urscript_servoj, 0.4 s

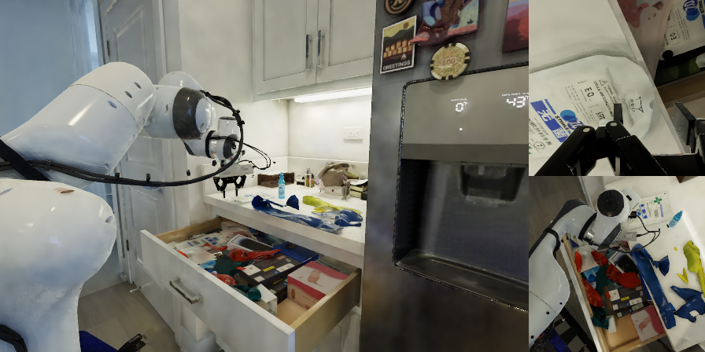R joints 12 49 6 -66 3 135 -33, 813 246 37, 30 20 -93, -70 71 -7, 50. Camera -112 -374 293, 89 43 -16, 44 -90 0
servoj([0.2023, 0.8473, 0.1044, -1.1537, 0.0456, 2.3495, -0.5790])
rq_move(108)

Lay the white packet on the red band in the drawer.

servoj([0.2121, 0.8955, 0.1013, -1.1146, 0.0427, 2.3882, -0.5697])
